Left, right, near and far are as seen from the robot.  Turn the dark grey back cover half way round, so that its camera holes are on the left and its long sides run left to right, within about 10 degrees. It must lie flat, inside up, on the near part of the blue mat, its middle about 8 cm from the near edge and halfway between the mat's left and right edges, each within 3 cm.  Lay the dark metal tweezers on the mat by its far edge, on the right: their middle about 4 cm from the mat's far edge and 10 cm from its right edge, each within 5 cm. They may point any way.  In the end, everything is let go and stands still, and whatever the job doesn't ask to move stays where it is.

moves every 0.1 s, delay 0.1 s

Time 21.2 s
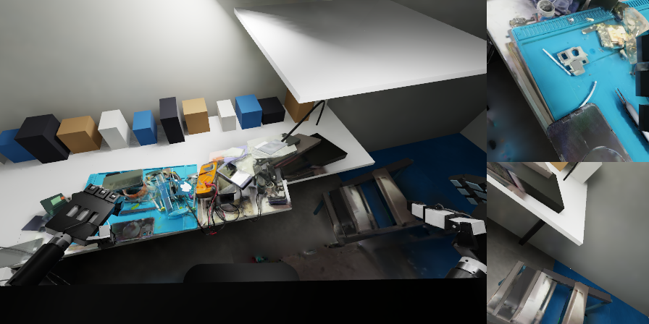C551 R620620319479576562403489481114e646620226 L388667320466593486454497589081e421616208 E500552

L481515474498493505500
L479517471497492506500
L483516476498494504500e492482482
L488513481499495502500e492488487
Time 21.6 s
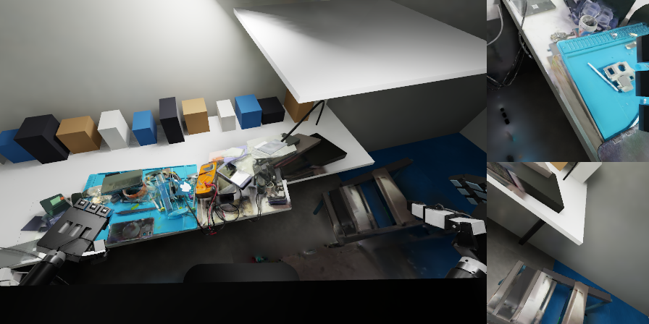C551 R620620319479576562403489481114e646620226 L379673310459589479446495584081e419609199 E500552

L495513490499497500500
L499515497
L500512500
L501508501e487501496
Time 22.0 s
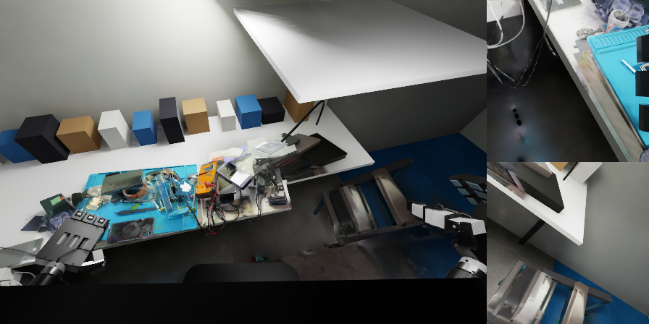C551 R620620319479576562403489481114e646620226 L376679305459588476443496582081e418606197 E500552

L500504500e486499494
hold
hold
hold
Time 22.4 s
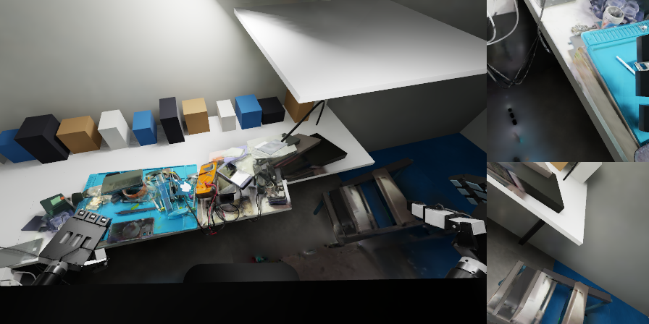C551 R620620319479576562403489481114e646620226 L377680306459588478444495583080e416606196 E500552

L505501499
L510501498
L514501498
L516501497e501491494
L517501496e497489492
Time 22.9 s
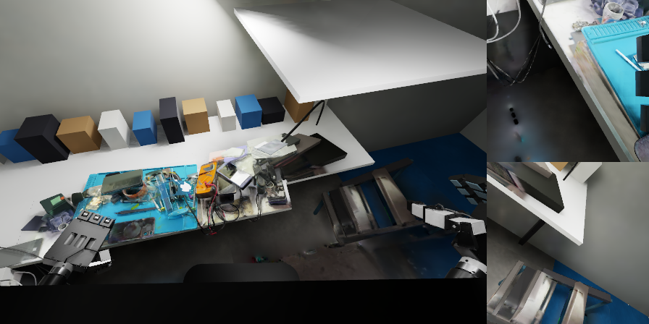C551 R620620319479576562403489481114e646620226 L382680305458588477443495582080e419604196 E500552

L518501494
L515500495
L511499497
L503493500
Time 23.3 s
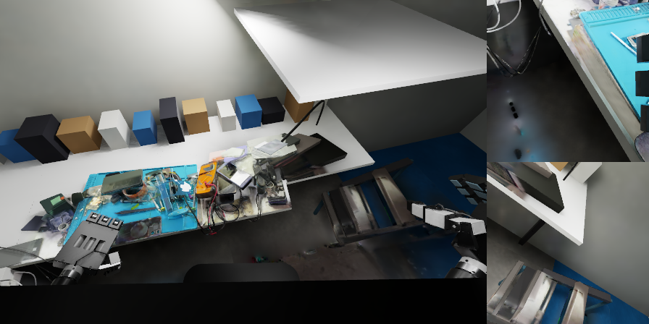C551 R620620319479576562403489481114e646620226 L388680304458588477444495583080e417601193 E500552

L496488503
L494492516501502499500e461512495
L494496529501504497500e443526502
L495498543502506494500
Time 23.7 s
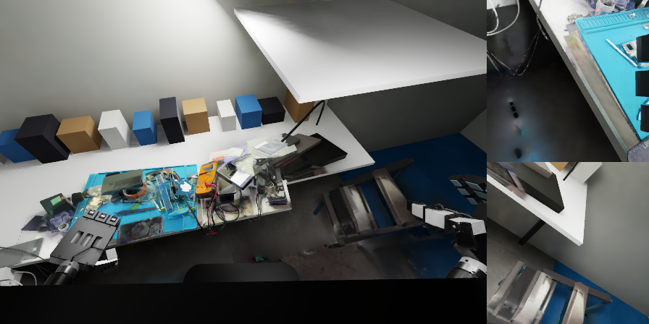C551 R620620319479576562403489481114e646620226 L386678308463590477444498583080e403605194 E500552

L491498554503508496500
L492497550502507496500
L493497542502506497500
L496498528502504498500
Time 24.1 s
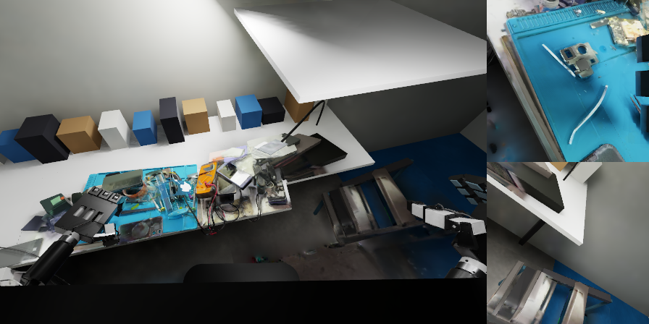C551 R620620319479576562403489481114e646620226 L384676327466593484452498588081e377616202 E500552

L498499518501503499500
L499500508
L500500502
hold
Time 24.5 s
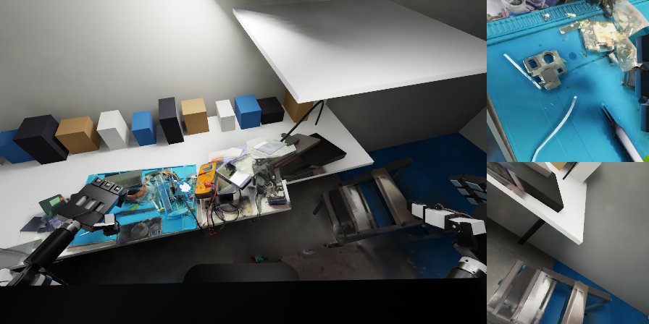C551 R620620319479576562403489481114e646620226 L382676333467593486456498590081e367620209 E500552

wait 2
L499506500
L499511499500500499500
L500511498
L500510498
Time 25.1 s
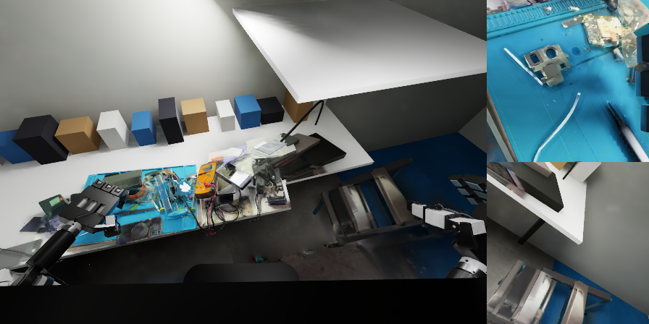C551 R620620319479576562403489481114e646620226 L382679333468594486456498590081e370620209 E500552

L499506493
L498501488
L498500487e518495488
L498501486e520495488
